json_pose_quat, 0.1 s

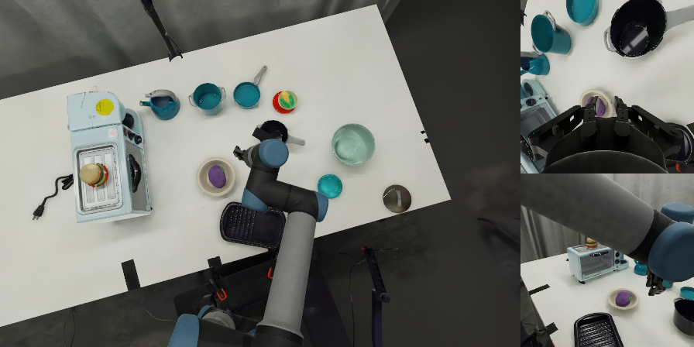R 578 -161 157, 23 24 -94, -67 -66 -33, 33. Camera 368 -140 1138, 15 -5 -99, -34 -94 0
{"arm": {"position": [0.578, -0.161, 0.157], "rotation": [0.158, -0.910, 0.378, -0.058], "gripper": 0.033}}

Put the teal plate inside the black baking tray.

{"arm": {"position": [0.513, -0.250, 0.140], "rotation": [0.022, -0.909, 0.404, -0.101]}}
